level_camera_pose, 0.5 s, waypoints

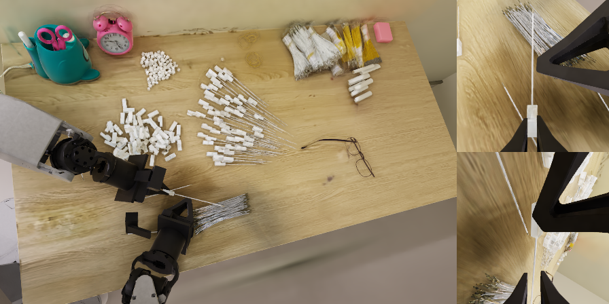R 83 732 81, 37 50 78, -3 -84 55, 11. L 30 742 112, 80 58 -19, -23 0 -97, 8. Camera 776, 23 94 27, 97 -24 0
R521683270537550578497416555011 L508685278580558481477500403008

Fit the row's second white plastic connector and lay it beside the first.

R524680263539550578497417555015 L508685278580558481477500403000
